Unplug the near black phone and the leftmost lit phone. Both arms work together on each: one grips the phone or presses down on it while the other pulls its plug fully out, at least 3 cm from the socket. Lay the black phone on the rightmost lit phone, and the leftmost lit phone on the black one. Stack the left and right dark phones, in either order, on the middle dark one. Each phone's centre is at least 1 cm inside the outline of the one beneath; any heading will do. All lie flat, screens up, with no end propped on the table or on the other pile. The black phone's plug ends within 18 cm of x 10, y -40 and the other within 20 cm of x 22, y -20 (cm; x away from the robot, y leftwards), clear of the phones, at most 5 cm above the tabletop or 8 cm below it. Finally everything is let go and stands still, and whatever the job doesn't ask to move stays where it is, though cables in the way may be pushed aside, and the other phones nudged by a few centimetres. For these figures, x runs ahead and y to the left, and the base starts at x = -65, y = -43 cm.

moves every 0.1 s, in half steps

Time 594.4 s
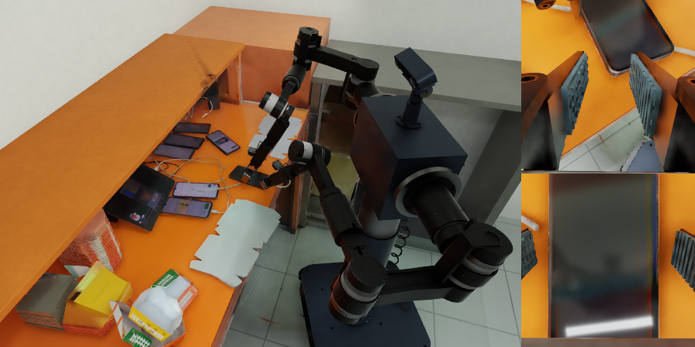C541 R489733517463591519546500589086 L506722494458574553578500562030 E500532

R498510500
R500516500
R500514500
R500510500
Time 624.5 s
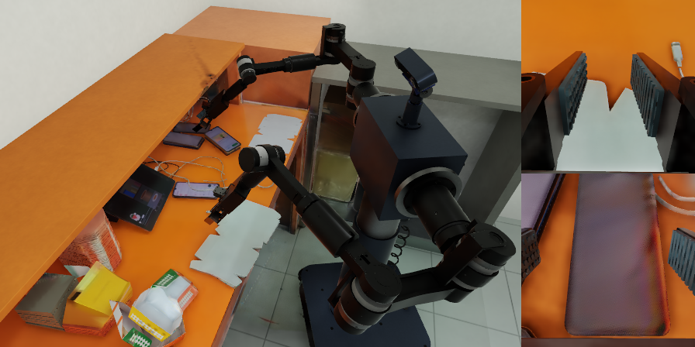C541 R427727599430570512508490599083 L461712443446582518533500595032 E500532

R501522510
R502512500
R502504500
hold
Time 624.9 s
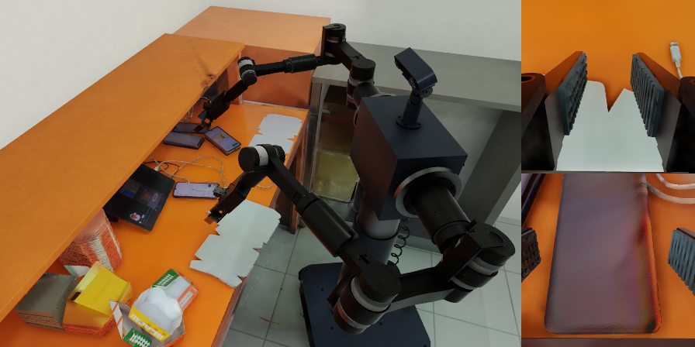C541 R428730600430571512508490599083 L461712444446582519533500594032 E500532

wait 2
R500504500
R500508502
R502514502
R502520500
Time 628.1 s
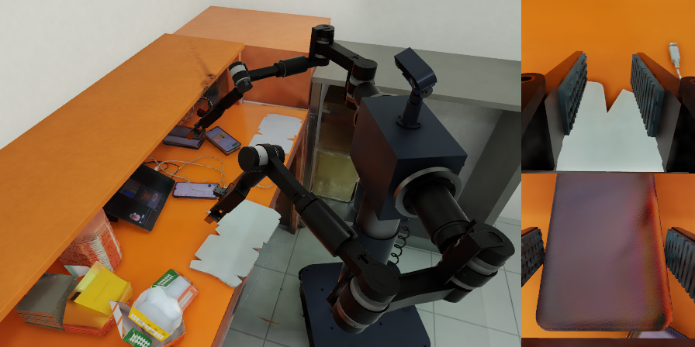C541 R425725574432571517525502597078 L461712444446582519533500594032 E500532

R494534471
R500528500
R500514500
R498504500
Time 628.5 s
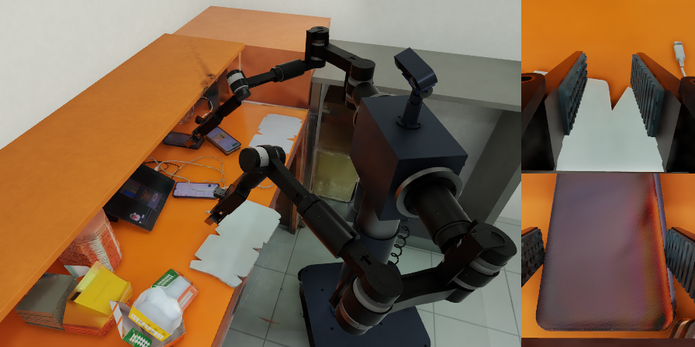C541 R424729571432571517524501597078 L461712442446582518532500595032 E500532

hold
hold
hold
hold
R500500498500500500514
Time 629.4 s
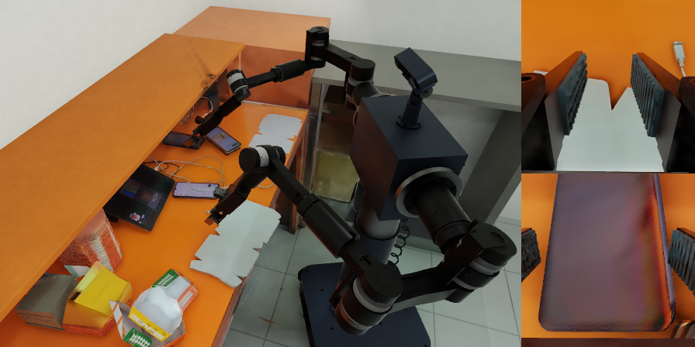C541 R424729571431571517525501597083 L461712443446582518532500595032 E500532

R500478500
R504464498
R506452499
R537444488
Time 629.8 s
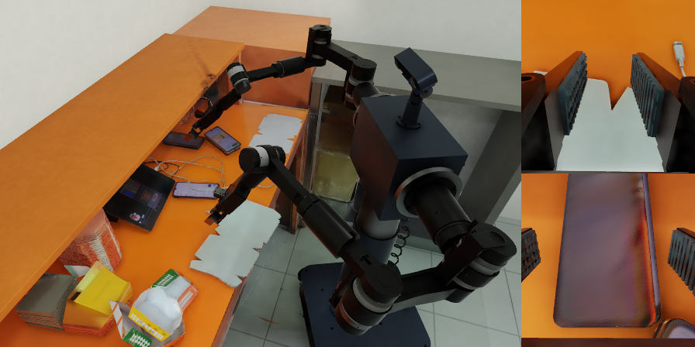C541 R426721571432571517525501597083 L461712443446582518532500595032 E500532

R571442475
R581444472
R583446474
R562460482
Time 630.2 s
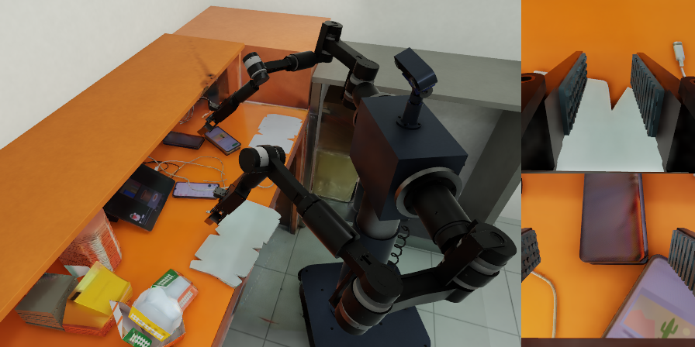C541 R442709565431571517524501597083 L461712443446582518532500595032 E500532

R541470488
R521488494
R504496498
hold
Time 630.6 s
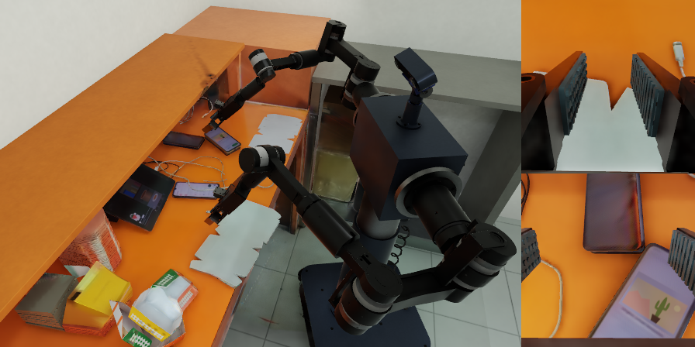C541 R446707564431571517525501597083 L461712443446582518532500595032 E500532

hold
hold
hold
hold
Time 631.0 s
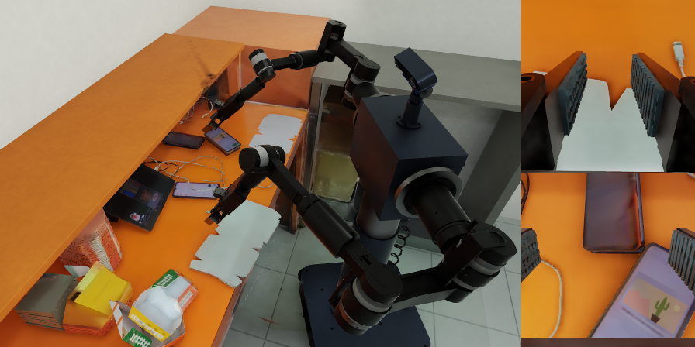C541 R446707564431571517525501597083 L461712443446582518532500595032 E500532

hold
hold
hold
hold
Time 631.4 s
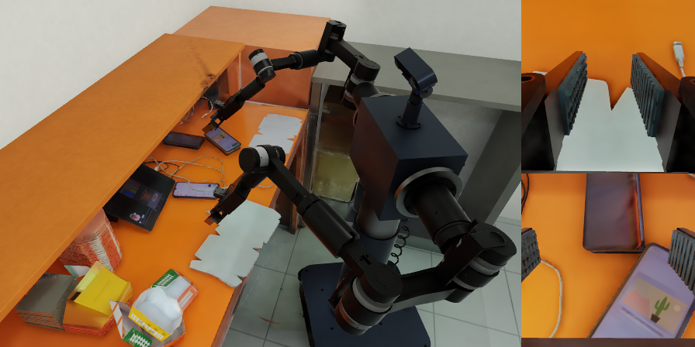C541 R446707564431571517525501597083 L461712443446582518532500595032 E500532

hold
hold
hold
hold
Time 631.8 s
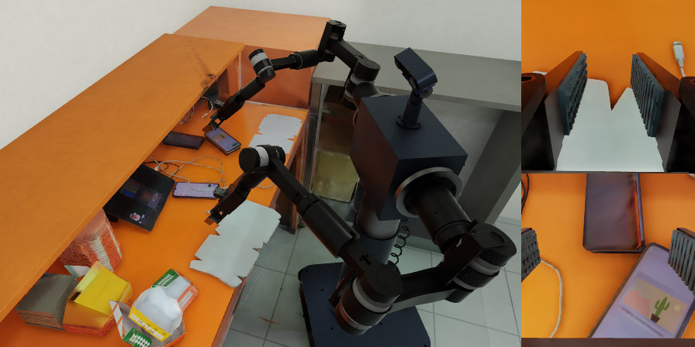C541 R446707564431571517525501597083 L461712443446582518532500595032 E500532

done
